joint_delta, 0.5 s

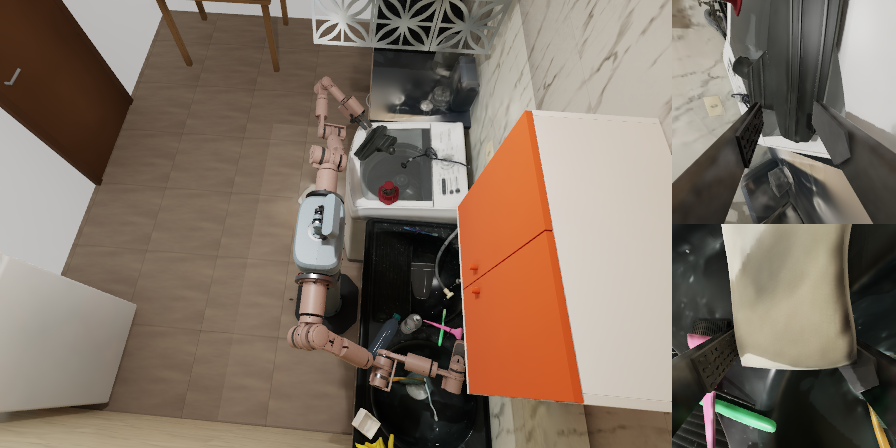R joints -41 77 96 -50 22 86 1, 671 -352 2, 30 24 -92, -17 -94 -30, 81. L joints -68 -33 -9 -42 107 -122 12, 169 801 145, 73 -41 -54, -44 32 -84, 49. Camera 112 -526 1826, -4 39 -92, 100 9 0

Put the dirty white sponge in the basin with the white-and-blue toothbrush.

R501500500500500500500491 L500496501503501501500501
